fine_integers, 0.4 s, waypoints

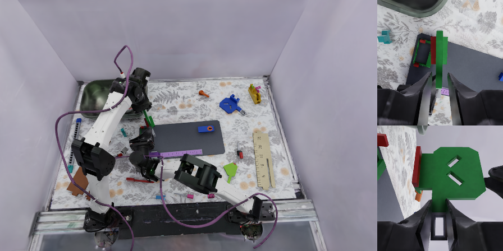R 373 135 107, 99 10 -4, 3 10 99, 21. L 432 148 197, 44 9 -89, 37 -93 8, 23. Camera -81 -27 966, 48 -3 -88, -4 -100 1
37275,13460,10743,11125,13547,11903,2110,43241,14829,19748,-29912,-6014,-7255,2332

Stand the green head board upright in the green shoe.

37275,13460,10743,11125,13547,11903,0,44813,15284,15716,-30262,-5887,-7198,2246
